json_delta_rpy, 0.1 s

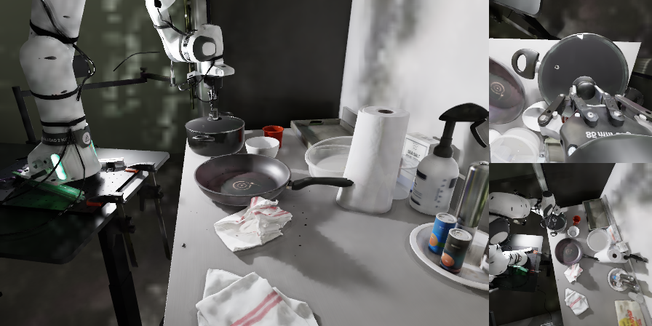R 316 464 146, -1 -1 -100, -32 95 -1, 46. Camera 671 -777 503, -17 90 -41, 98 18 -1

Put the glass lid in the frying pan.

{"arm": {"position": {"x": 0.1, "y": -0.2, "z": 6.1}, "grip": 0.07}}
